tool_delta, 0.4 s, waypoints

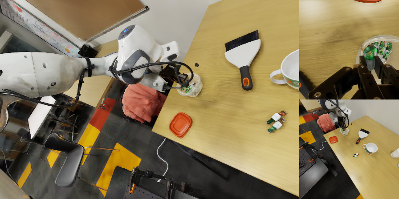R -247 499 485, -2 100 4, -72 -4 69, 19. Camera 631, -54 59 60, 74 67 0

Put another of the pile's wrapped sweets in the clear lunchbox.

R467554520505502505481
